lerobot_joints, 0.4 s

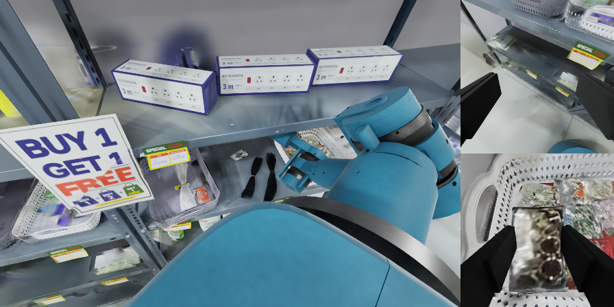R joints 129 -66 78 59 -16 -113 -70, 340 -824 92, -35 -60 -72, -84 55 -5, 41. L joints -98 -63 166 -123 36 87 -76, 487 300 117, 78 0 -62, 0 -100 0, 72. Torso joints 414. Base. Head -49 46. Camera 40 -44 772, 46 -52 -72, -75 -66 0
{"right_j1.pos": 128.8, "right_j2.pos": -65.7, "right_j3.pos": 78.2, "right_j4.pos": 58.5, "right_j5.pos": -15.9, "right_j6.pos": -112.6, "right_j7.pos": -69.7, "right_grip.pos": 57, "left_j1.pos": -98.2, "left_j2.pos": -62.6, "left_j3.pos": 165.6, "left_j4.pos": -123.4, "left_j5.pos": 35.6, "left_j6.pos": 86.5, "left_j7.pos": -76.4, "left_grip.pos": 100, "t1.pos": 413.6, "forward.pos": 0.0, "left.pos": 0.0, "turn_left.pos": 0.0, "pan.pos": -49.0, "tilt.pos": 45.7}

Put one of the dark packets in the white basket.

{"right_j1.pos": 128.0, "right_j2.pos": -64.5, "right_j3.pos": 81.9, "right_j4.pos": 58.3, "right_j5.pos": -12.4, "right_j6.pos": -108.6, "right_j7.pos": -70.8, "right_grip.pos": 30, "left_j1.pos": -98.2, "left_j2.pos": -62.6, "left_j3.pos": 165.6, "left_j4.pos": -123.4, "left_j5.pos": 35.6, "left_j6.pos": 86.5, "left_j7.pos": -76.4, "left_grip.pos": 100, "t1.pos": 413.6, "forward.pos": -0.1, "left.pos": 0.0, "turn_left.pos": 0.0, "pan.pos": -48.8, "tilt.pos": 45.7}
